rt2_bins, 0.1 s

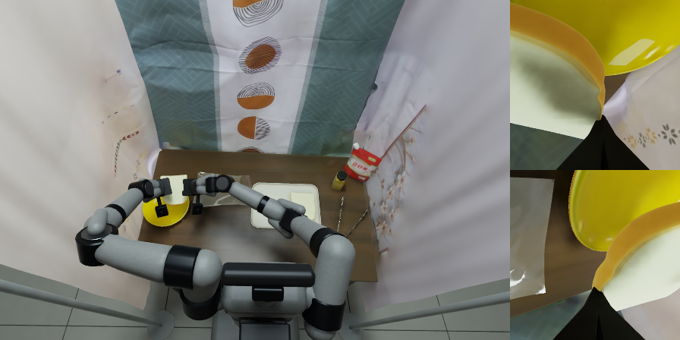R 451 300 114, 34 53 -78, -27 85 46, 0. L 436 410 136, 46 17 -87, -28 96 4, 0. Camera -120 32 1186, 53 -1 -85, 0 -100 1

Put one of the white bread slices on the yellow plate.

0 122 135 114 129 127 129 255 121 135 114 129 129 130 255
